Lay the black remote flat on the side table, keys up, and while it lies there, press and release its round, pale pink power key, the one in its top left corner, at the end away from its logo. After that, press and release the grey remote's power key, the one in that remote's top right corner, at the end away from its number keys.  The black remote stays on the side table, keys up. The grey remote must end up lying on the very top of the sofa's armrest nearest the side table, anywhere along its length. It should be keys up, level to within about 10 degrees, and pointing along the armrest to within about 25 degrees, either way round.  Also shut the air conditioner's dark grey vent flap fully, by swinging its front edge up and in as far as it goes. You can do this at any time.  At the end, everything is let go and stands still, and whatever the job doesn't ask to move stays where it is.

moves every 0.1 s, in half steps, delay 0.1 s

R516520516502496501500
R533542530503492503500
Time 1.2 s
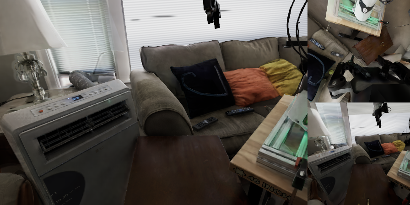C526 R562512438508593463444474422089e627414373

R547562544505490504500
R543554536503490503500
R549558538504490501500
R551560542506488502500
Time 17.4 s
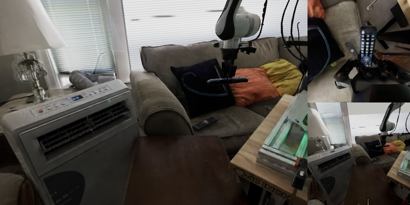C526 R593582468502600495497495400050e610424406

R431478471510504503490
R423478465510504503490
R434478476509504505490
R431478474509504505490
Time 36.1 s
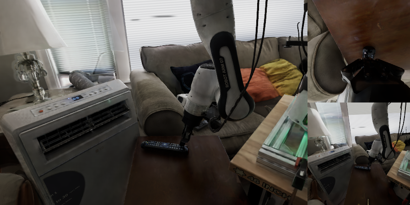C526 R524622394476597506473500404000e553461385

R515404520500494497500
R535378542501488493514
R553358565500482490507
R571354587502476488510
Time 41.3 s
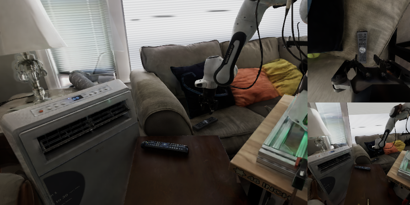C526 R579641490498600499550500413066e619480449

R496528502503492497500
R496526502503492497500
R494524501503492497500
R494524501503490497500
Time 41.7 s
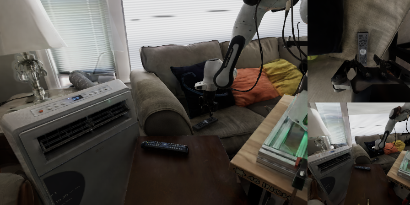C526 R579645491499600499551499414066e618483450

R496520499503492497500
R496514499501492498500
R495508496501492498500
R495506496501494498500
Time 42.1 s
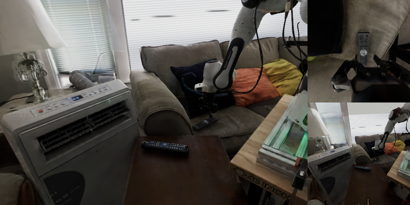C526 R579647491499600499551499414066e618485450

R495504496501494498500
R497504495501494498500
R497504495
R495502496
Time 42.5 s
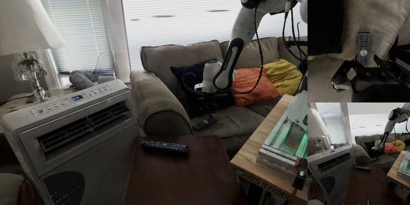C526 R579647491500600499553500415066e617485450

R497500497
hold
hold
hold
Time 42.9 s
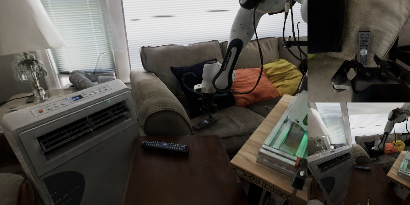C526 R579647491500600500554500416066e616486450

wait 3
R497524500
R497544500
R496554502500504500500
R495560503
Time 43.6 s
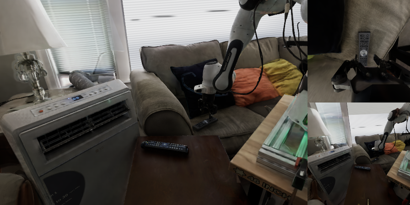C526 R579649491500600500554500416066e615487450

R493558505
R492552506
R494538508
R495532506
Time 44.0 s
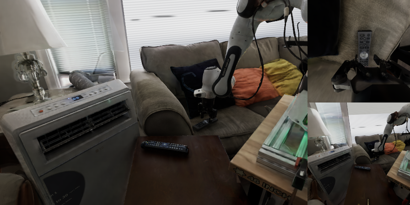C526 R579657490500600499553499415066e614494450

R495528506
R496528505
R496528505
R496528502
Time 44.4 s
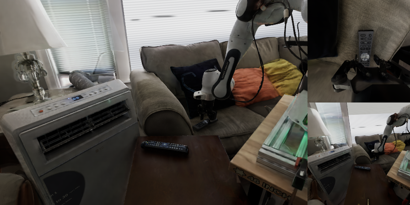C526 R579660491500600500553500415066e614497450

R496528502
R496522502
R497516503
R497512503
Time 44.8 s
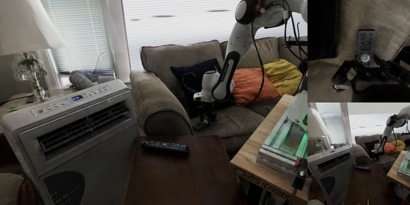C526 R579662491500600500553500415066e614499450

R497508503
R497508503
R497508500
R497508500
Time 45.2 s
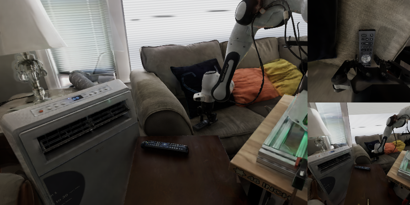C526 R578662491500600500553500415066e614500450

R498506499
hold
hold
hold
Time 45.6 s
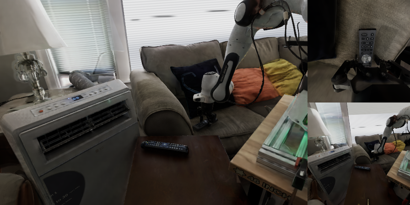C526 R578663491500600500553500415066e613501450

hold
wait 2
R500498500498500499460
R500498500498500499460
R500498500498500499460
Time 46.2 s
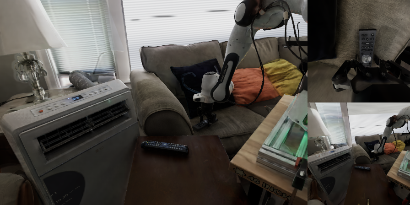C526 R578663491500600500553500415059e613501450

R500498500498500499460
R500498497498500499460
R500498497498500499460
R500498497498500499460
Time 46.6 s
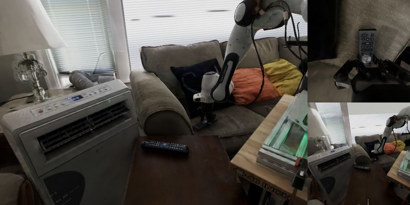C526 R578663491500600500553500415052e613501450

R501498498
R501498498
R501498498
R501498498
hold
